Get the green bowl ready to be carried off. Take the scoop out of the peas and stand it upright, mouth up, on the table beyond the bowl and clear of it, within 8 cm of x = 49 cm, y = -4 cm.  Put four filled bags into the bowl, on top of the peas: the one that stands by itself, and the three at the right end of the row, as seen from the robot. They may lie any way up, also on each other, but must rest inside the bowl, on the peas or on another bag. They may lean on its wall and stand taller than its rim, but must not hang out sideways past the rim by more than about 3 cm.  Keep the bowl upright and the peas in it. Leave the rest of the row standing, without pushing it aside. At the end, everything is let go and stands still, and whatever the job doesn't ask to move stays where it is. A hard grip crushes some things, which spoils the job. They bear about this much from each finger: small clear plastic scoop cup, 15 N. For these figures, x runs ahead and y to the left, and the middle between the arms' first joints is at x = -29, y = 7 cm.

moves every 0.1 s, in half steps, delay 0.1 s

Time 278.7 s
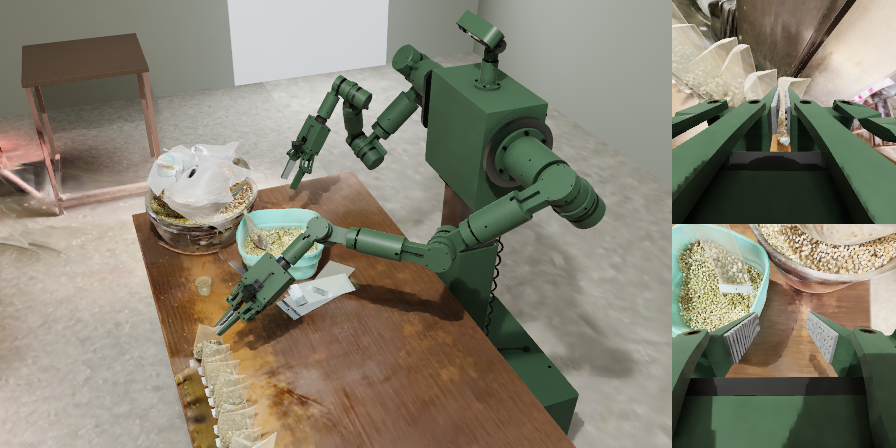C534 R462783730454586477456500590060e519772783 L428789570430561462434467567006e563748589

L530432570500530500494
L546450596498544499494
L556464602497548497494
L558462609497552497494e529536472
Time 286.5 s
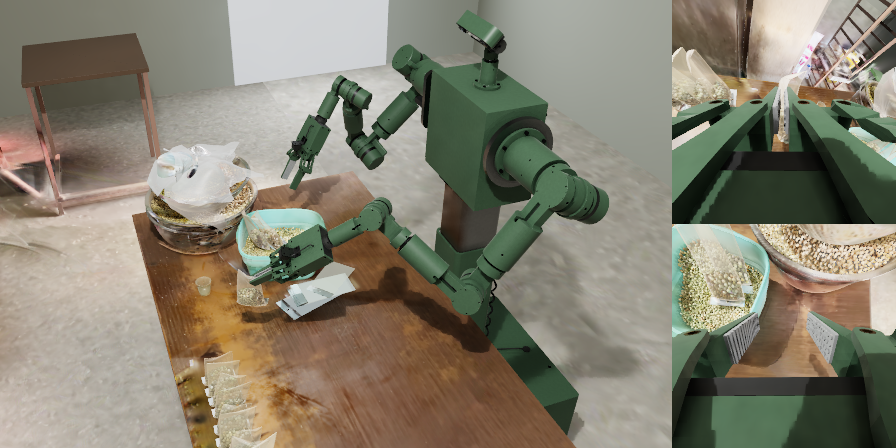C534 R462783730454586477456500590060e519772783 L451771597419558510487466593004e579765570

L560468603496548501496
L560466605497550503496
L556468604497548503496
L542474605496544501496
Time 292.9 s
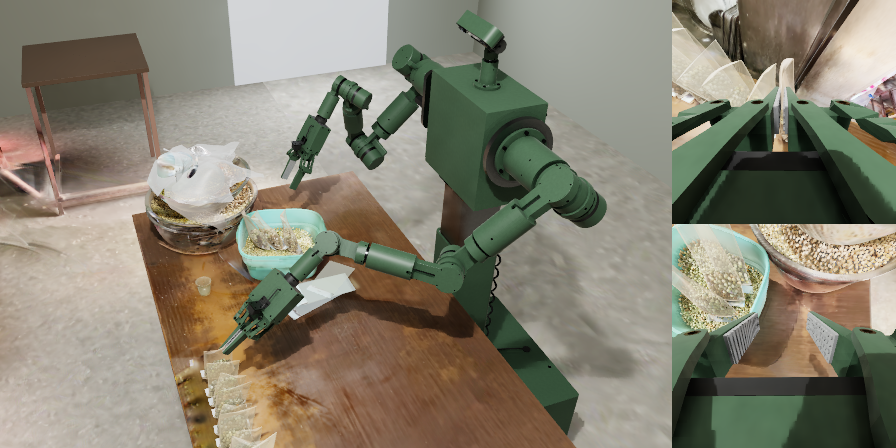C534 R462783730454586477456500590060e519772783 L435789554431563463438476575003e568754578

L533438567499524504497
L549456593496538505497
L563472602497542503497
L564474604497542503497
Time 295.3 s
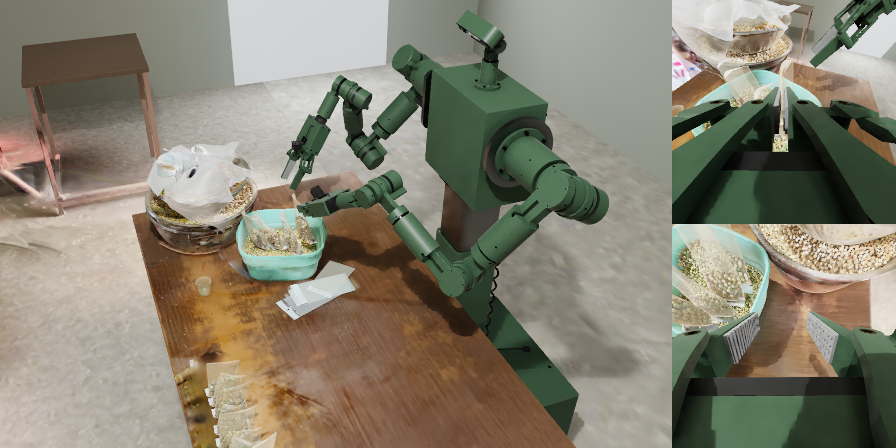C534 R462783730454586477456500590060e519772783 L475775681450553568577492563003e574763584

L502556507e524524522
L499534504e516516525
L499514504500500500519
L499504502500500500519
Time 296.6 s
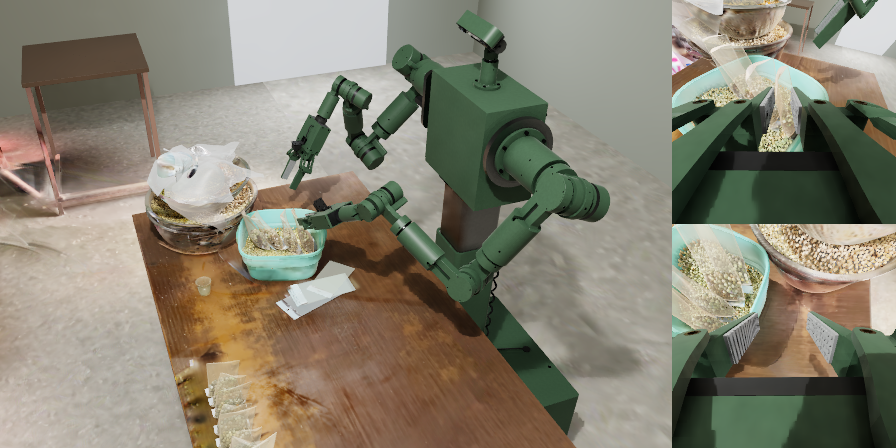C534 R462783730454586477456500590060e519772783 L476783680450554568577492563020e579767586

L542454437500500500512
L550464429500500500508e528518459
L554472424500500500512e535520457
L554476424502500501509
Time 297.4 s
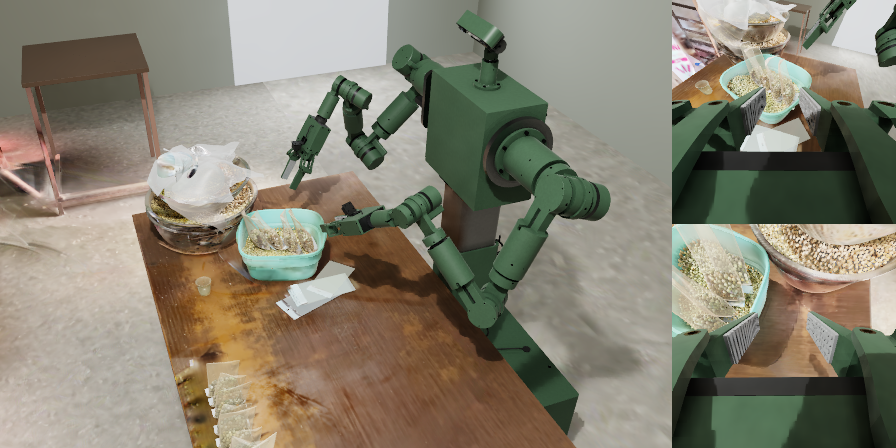C534 R462783730454586477456500590060e519772783 L496769652451553569578492562042e589772567

hold
hold
hold
hold
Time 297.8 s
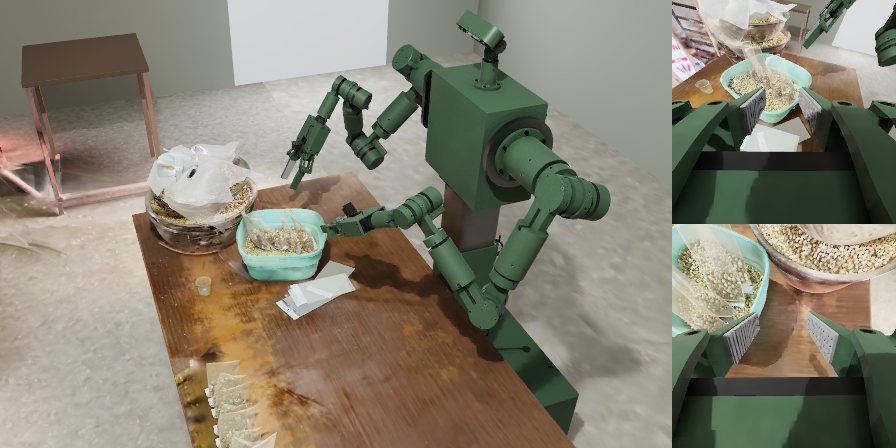C534 R462783730454586477456500590060e519772783 L496769652451553569578491562042e590772567

hold
hold
hold
hold
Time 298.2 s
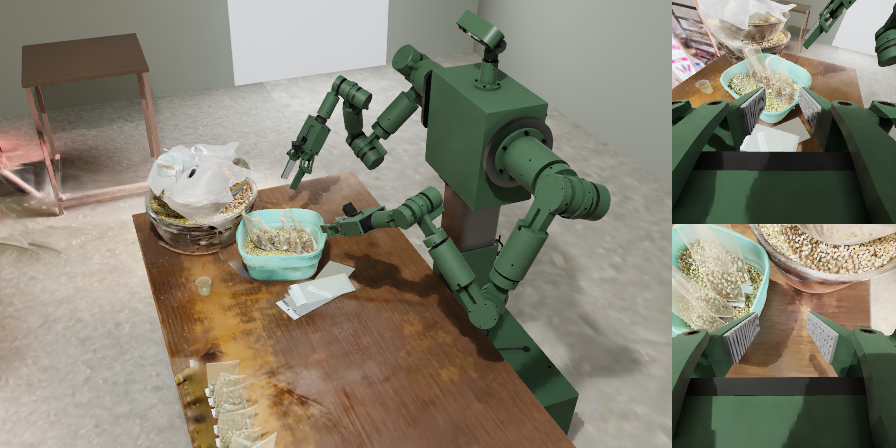C534 R462783730454586477456500590060e519772783 L496769652451553569578491562042e590772567

hold
hold
hold
hold
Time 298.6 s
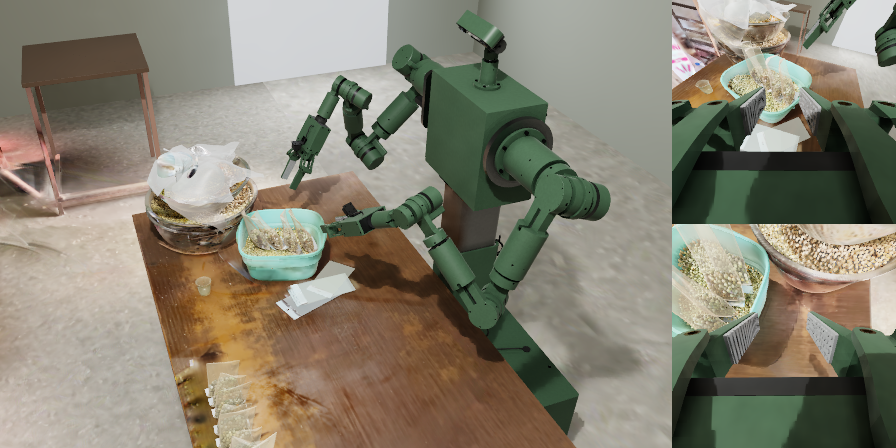C534 R462783730454586477456500590060e519772783 L496769652451553569578491562042e590772567

done
